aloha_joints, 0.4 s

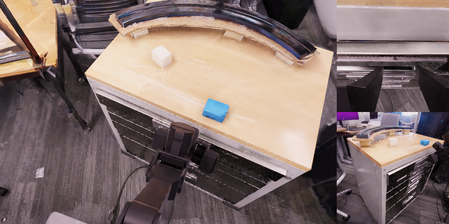R joints 8 93 35 14 6 5, 386 38 -80, 72 0 -70, 1 -100 2, 42. Camera 107 -30 591, 45 23 -87, 46 -89 0
[0.146, 1.632, 0.618, 0.241, 0.106, 0.081, 0.49]

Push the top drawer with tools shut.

[0.146, 1.665, 0.647, 0.248, 0.108, 0.078, 0.49]
